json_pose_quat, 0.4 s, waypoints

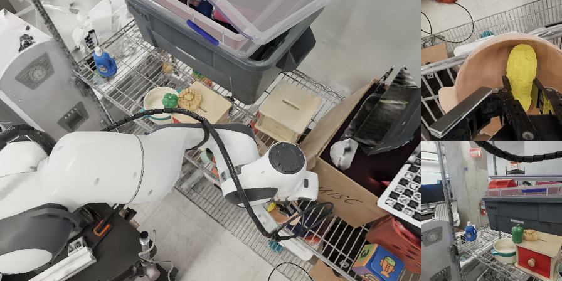R 664 -438 28, 9 -7 -99, 25 97 -5, 28. Camera 365 -455 891, 34 30 -89, 64 -77 -1
{"arm": {"position": [0.664, -0.438, 0.028], "rotation": [0.050, 0.127, 0.990, -0.029], "gripper": 0.028}}

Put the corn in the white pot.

{"arm": {"position": [0.660, -0.435, 0.036], "rotation": [0.052, 0.127, 0.990, -0.026], "gripper": 0.000}}
